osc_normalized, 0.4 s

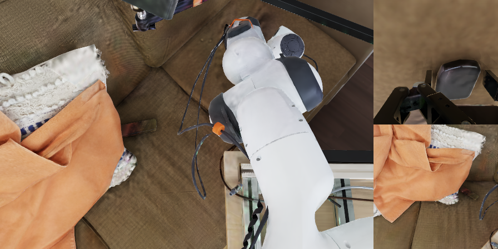R 694 -25 159, 38 9 -92, -24 97 -1, 69. Camera -24 213 1424, 36 1 -93, 1 -100 0

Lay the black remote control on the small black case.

[-0.026, 0.013, 0.066, -0.025, -0.007, 0.015, -0.57]
